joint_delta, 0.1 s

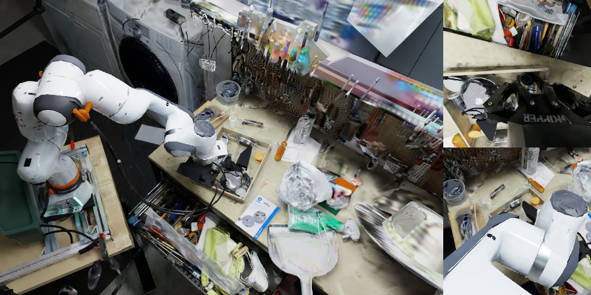R joints -28 15 6 -126 2 140 -64, 503 -189 21, -4 7 -100, -64 77 8, 45. Camera 305 -857 1227, 22 53 -82, 92 -39 0

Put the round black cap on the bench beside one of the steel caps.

R506501497494492510512499
